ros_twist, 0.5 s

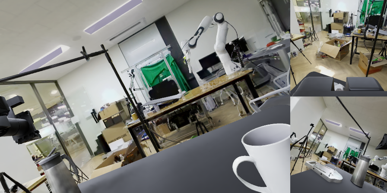R 606 327 327, 87 47 -12, 47 -88 0, 0. Camera 104 -339 283, 94 35 0, 31 -84 -45

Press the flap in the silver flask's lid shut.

twist: {linear: {x: 0.051, y: 0.028, z: -0.045}, angular: {x: 0.10, y: -0.16, z: 0.00}}
gripper: {position: 0.000}
